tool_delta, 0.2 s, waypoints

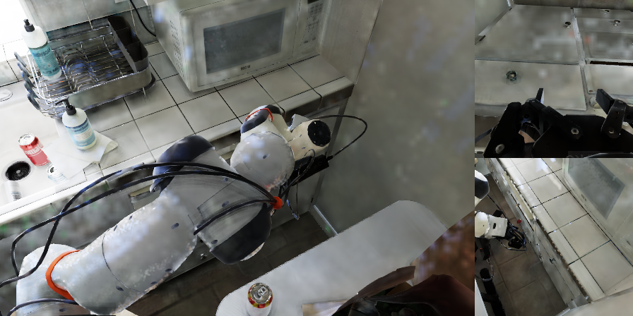R 126 953 781, -23 85 48, -87 4 -48, 87. Camera 1077, 0 78 63, 100 0 0

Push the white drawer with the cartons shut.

R515521485496505503501
